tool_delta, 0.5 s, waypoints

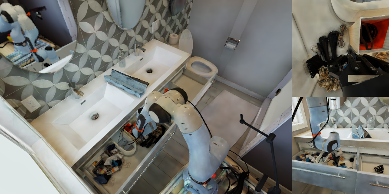R -27 1287 673, 0 100 -1, -73 0 69, 11. Camera 1043, 0 76 65, 100 0 0

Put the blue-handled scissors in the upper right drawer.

R496499451500500500489
